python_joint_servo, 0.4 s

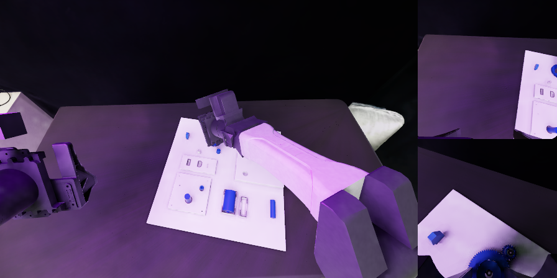R joints 20 132 101 -15 0 0, 537 -51 30, 64 24 -73, 35 -94 0, 44. L joints -1 72 72 -43 0 -1, 333 243 231, 73 -1 -68, -1 -100 0, 74. Camera 210 -1 554, 52 -5 -85, -9 -100 0
right.servo_j([0.355, 2.308, 1.758, -0.266, -0.006, -0.003])
right.gripper.move(0.044)
left.servo_j([-0.020, 1.261, 1.254, -0.744, -0.007, -0.011])
left.gripper.move(0.074)

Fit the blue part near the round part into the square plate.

right.servo_j([0.340, 2.112, 1.627, -0.166, 0.010, 0.004])
right.gripper.move(0.045)
